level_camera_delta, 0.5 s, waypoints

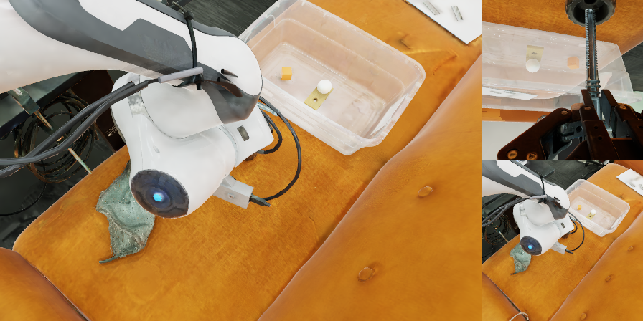R 20 552 380, 32 60 74, -91 -2 41, 15. Camera 729, 0 90 44, 100 0 0

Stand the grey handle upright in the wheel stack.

R497510499499498499485
